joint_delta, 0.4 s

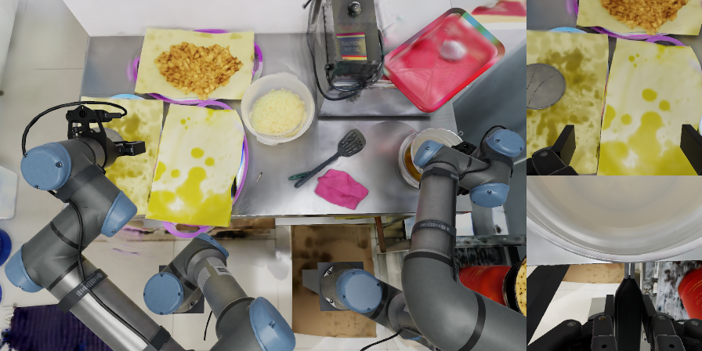R joints -118 -91 -114 -77 85 -26, 284 -608 152, -23 1 -97, -2 -100 -1, 25. L joints -45 -55 -110 -85 71 41, 376 348 423, 47 -1 -89, 1 -100 1, 88. Camera 73 -6 1217, 26 0 -96, -2 -100 0

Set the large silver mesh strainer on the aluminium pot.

R501472462564501502475
